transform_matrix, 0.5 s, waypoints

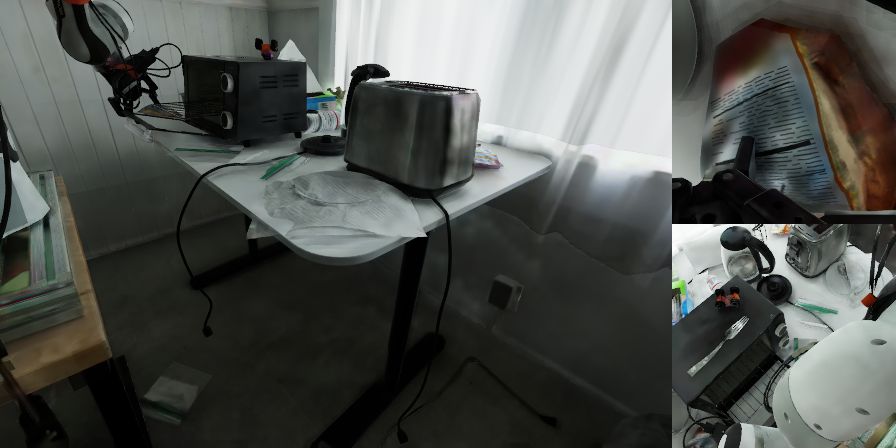R 342 563 30, 44 19 -88, -80 -36 -48, 89. Camera 119 -658 250, 56 67 -48, 78 -63 3
matrix: 0.409 -0.801 0.437 0.342 -0.912 -0.363 0.189 0.563 0.007 -0.476 -0.880 0.030; gripper: 0.089

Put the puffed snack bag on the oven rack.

matrix: 0.411 -0.760 0.504 0.319 -0.911 -0.345 0.224 0.565 0.004 -0.551 -0.834 0.021
